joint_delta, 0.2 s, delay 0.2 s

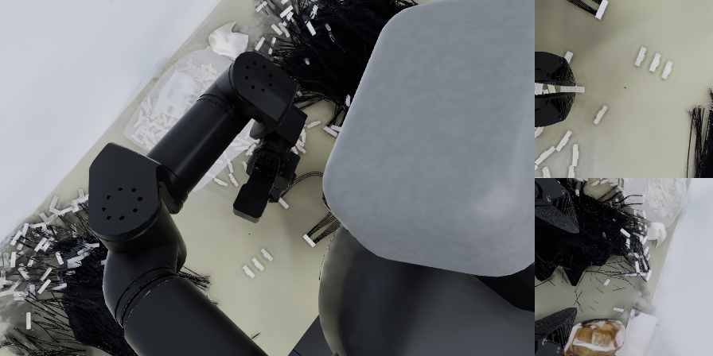R joints 27 -24 -46 -146 33 71 97, 264 -447 245, 52 20 -83, 37 -93 0, 92. L joints -70 1 -107 -77 -44 -80 -66, 224 27 33, -7 30 -95, 97 24 0, 6. Camera 145 116 937, 11 -13 -99, -78 -62 0

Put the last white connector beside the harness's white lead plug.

L500640486358650748397494
